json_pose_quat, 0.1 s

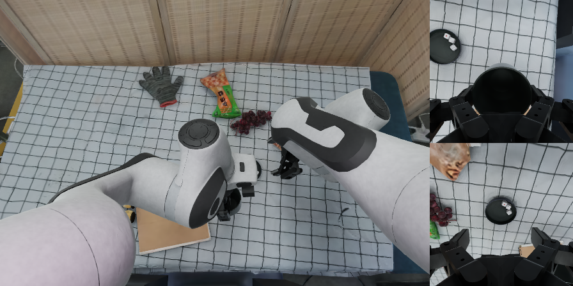R 418 -171 142, 0 39 -92, -100 -7 -3, 85. L 295 -43 142, -14 -18 -97, -99 -4 15, 72. Camera 154 -18 874, 38 1 -93, 4 -100 0
{"right": {"position": [0.418, -0.171, 0.142], "rotation": [0.145, -0.719, 0.667, 0.134], "gripper": 0.085}, "left": {"position": [0.295, -0.043, 0.142], "rotation": [0.114, 0.721, -0.683, 0.011], "gripper": 0.072}}

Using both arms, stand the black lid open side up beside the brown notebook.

{"right": {"position": [0.412, -0.171, 0.132], "rotation": [0.129, -0.713, 0.676, 0.134]}, "left": {"position": [0.276, -0.052, 0.104], "rotation": [0.021, 0.726, -0.687, -0.004], "gripper": 0.032}}
